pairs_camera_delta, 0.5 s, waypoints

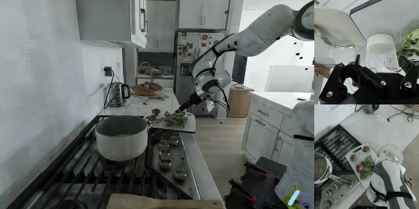R 136 38 975, -62 55 56, -52 24 -82, 87. Camera 421, 2 -95 -30

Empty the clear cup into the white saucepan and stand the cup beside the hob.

position x=+2 y=+0 z=-1 rotation rx=+0.1 ry=+0.5 rz=-0.3
